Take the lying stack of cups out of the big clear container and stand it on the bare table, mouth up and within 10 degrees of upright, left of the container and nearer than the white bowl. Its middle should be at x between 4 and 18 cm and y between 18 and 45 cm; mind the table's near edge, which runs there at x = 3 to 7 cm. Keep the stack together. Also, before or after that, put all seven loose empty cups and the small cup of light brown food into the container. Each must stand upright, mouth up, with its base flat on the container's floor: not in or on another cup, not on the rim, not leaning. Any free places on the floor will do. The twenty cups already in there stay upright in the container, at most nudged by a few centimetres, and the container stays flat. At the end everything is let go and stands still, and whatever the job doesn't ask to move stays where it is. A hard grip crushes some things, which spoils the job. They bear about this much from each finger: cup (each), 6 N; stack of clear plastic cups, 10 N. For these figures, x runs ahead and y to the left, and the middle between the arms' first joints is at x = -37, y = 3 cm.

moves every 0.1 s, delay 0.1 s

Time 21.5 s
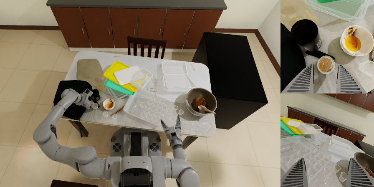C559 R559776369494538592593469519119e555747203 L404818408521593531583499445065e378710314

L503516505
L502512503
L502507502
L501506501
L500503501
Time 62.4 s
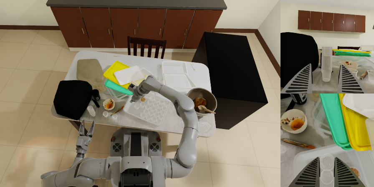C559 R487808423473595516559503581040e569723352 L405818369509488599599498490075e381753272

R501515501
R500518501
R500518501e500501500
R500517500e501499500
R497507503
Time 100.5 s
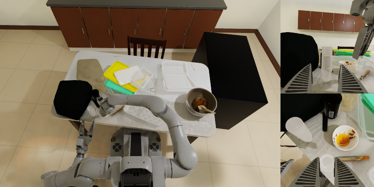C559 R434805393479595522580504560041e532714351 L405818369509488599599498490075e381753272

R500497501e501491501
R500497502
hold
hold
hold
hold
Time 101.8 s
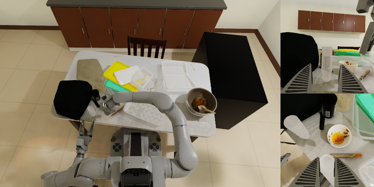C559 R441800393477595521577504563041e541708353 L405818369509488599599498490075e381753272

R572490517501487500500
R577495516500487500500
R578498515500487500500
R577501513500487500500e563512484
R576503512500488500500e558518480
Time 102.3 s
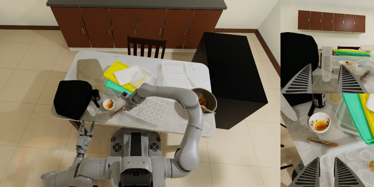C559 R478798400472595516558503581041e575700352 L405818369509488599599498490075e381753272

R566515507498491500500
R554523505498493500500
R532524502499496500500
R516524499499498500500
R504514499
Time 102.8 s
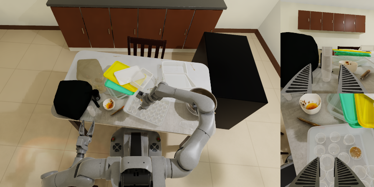C559 R503805404470595511546504589041e594707345 L405818369509488599599498490075e381753272

R502506499e501509499
R501502501e501507499
R502503500
R502502501
R501501501
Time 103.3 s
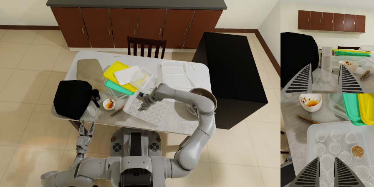C559 R503807403470595510546505589041e594709344 L405818369509488599599498490075e381753272

hold
hold
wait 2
R500505501
R500509502
R500515501
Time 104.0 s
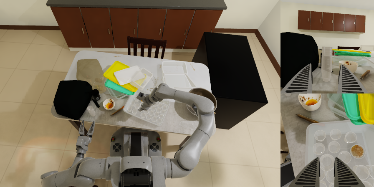C559 R504808403470595511546504589041e594710344 L405818369509488599599498490075e381753272

R499519500
R499520498
R498518498
R499515498
R499512498
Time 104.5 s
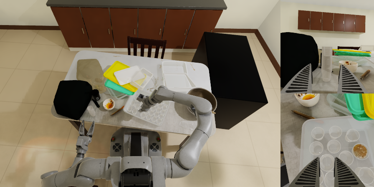C559 R504816405470595511546504589041e594714344 L405818369509488599599498490075e381753272

R499509498
R499507498
R499505499
R499503499
R499502499500500500507
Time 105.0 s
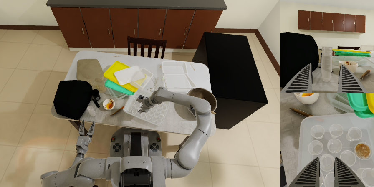C559 R504819404470595511546504589041e593716344 L405818369509488599599498490075e381753272

R499502498500500500507e500505499
R499502498
R500502498
hold
hold
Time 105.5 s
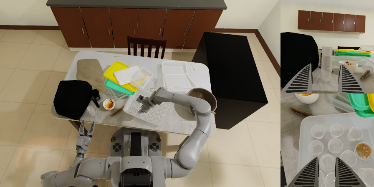C559 R503820404470595511546504589047e593717344 L405818369509488599599498490075e381753272

hold
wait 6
R501489500
R502479499
R510459496
R518446493
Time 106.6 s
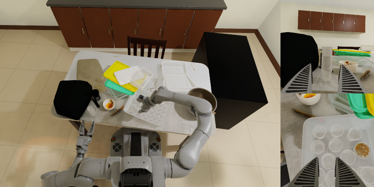C559 R504815403470595511546504589047e595715343 L405818369509488599599498490075e381753272

R527449489
R534457484e531483475
R529470485
R523481490
R512490496
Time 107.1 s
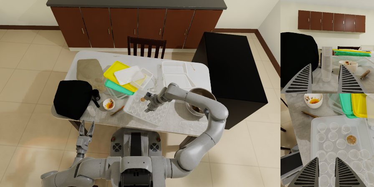C559 R517796396470595511546504589047e606706335 L405818369509488599599498490075e381753272

R504495500
R500498501
hold
hold
R500498501
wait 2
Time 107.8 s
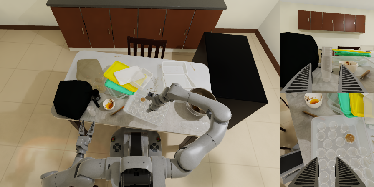C559 R519794395470595511546504589047e608705333 L405818369509488599599498490075e381753272

hold
hold
hold
hold
hold
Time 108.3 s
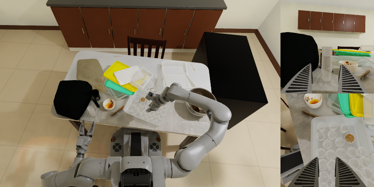C559 R519793395470595511546504589047e608705333 L405818369509488599599498490075e381753272

hold
hold
hold
hold
hold
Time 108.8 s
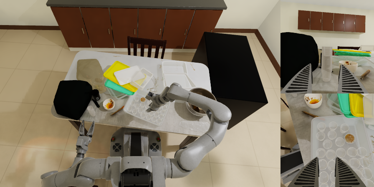C559 R519793395470595511546504589047e608705333 L405818369509488599599498490075e381753272

hold
hold
hold
hold
hold
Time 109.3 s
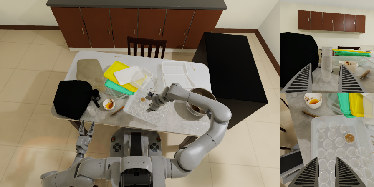C559 R519793395470595511546504589047e608705333 L405818369509488599599498490075e381753272

done
